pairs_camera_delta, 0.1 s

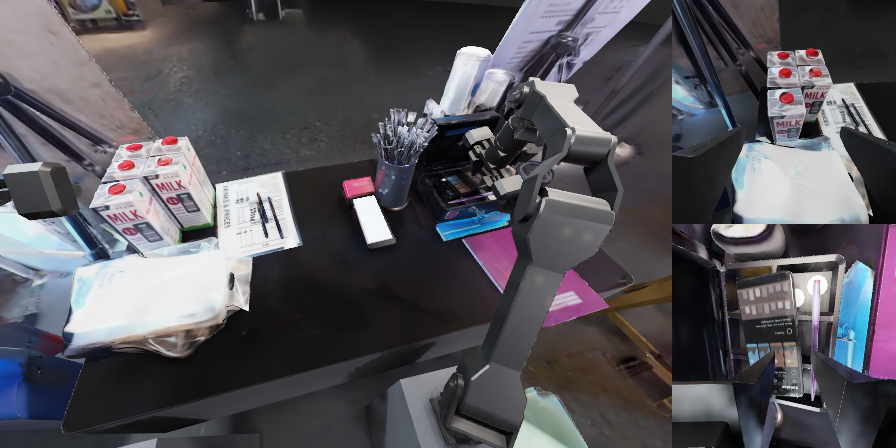R 370 -117 644, 7 38 92, 25 89 -38, 33. L -416 -41 345, -15 -20 97, 98 -14 12, 86. Camera 535, 0 -64 -77

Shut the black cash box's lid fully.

R: position x=-5 y=-27 z=+4 rotation rx=+8.5 ry=+0.5 rz=+2.0 grip=+1 | L: position x=+0 y=+0 z=+0
